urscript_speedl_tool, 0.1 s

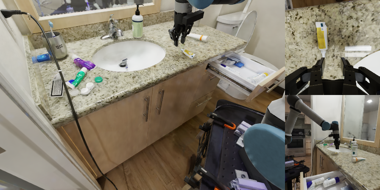R 204 311 711, 14 98 14, -86 20 -48, 34. Camera 377, 2 71 70, 100 -3 0

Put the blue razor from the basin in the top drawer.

speedl(in_tool([-0.136, 0.235, 0.027, -0.35, -0.28, 0.47]), a=5)
rq_move(154)
